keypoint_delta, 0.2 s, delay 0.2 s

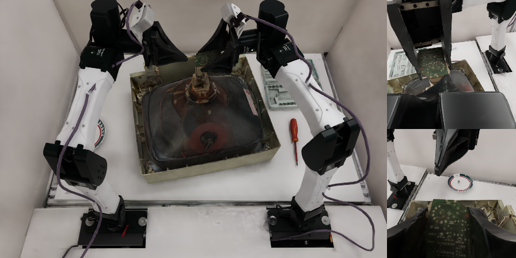R 19 546 515, -98 5 -18, -18 -4 98, 51. L -35 513 495, 99 1 -11, -12 4 -99, 0. Camera 964, -1 87 48, 100 1 0

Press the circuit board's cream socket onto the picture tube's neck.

R499505502493497537507503456 L541518522500501498500501498
